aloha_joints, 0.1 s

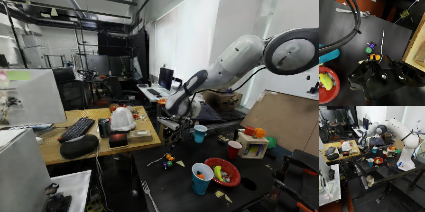R joints 16 62 -10 -84 42 141 66, 677 138 102, 0 30 -95, 100 0 0, 40. Camera 247 601 602, 70 -61 -36, -65 -76 4
[0.287, 1.081, -0.180, -1.471, 0.737, 2.468, 1.159, 0.45]

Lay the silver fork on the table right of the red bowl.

[0.255, 1.164, -0.156, -1.361, 0.781, 2.463, 1.215, 0.45]
